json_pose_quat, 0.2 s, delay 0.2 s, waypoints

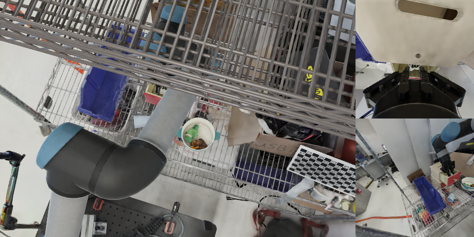R 626 33 201, -51 -4 -86, 10 -100 -1, 26. Camera 241 -146 1362, 25 9 -96, 32 -95 0
{"arm": {"position": [0.626, 0.033, 0.201], "rotation": [0.007, 0.962, 0.049, -0.267], "gripper": 0.026}}

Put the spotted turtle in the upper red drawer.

{"arm": {"position": [0.626, 0.033, 0.195], "rotation": [0.009, 0.963, 0.050, -0.266], "gripper": 0.000}}
